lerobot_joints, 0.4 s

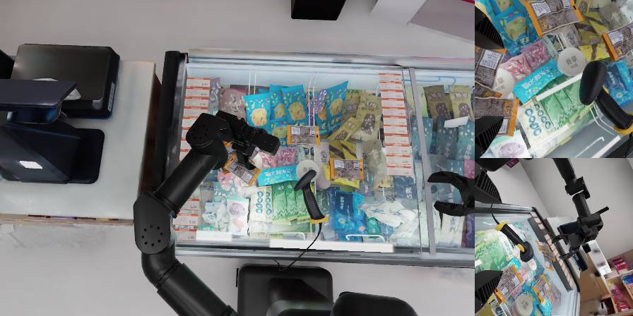R joints -19 -90 30 -98 -84 14 76, 386 -297 191, 8 98 -19, 88 -16 -45, 86. L joints -93 50 -95 -84 23 4 -77, 503 187 79, -11 -39 -91, -91 42 -7, 86. Camera 237 247 1078, 24 1 -97, 4 -100 0
{"right_j1.pos": -19.2, "right_j2.pos": -90.4, "right_j3.pos": 29.7, "right_j4.pos": -98.3, "right_j5.pos": -84.3, "right_j6.pos": 13.9, "right_j7.pos": 76.0, "right_grip.pos": 91, "left_j1.pos": -93.2, "left_j2.pos": 50.3, "left_j3.pos": -95.1, "left_j4.pos": -83.7, "left_j5.pos": 23.3, "left_j6.pos": 3.6, "left_j7.pos": -77.0, "left_grip.pos": 91}

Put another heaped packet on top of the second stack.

{"right_j1.pos": -19.2, "right_j2.pos": -90.4, "right_j3.pos": 29.7, "right_j4.pos": -98.3, "right_j5.pos": -84.3, "right_j6.pos": 13.9, "right_j7.pos": 76.0, "right_grip.pos": 91, "left_j1.pos": -93.7, "left_j2.pos": 58.9, "left_j3.pos": -95.9, "left_j4.pos": -86.4, "left_j5.pos": 19.7, "left_j6.pos": -9.6, "left_j7.pos": -81.3, "left_grip.pos": 91}
